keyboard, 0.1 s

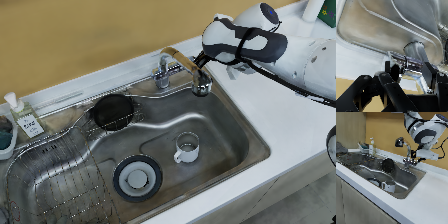R 89 719 713, -49 82 28, -54 -4 -84, 50. Camera 815, 0 82 58, 100 0 0

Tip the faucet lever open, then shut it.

> a2 r1 s2 x1
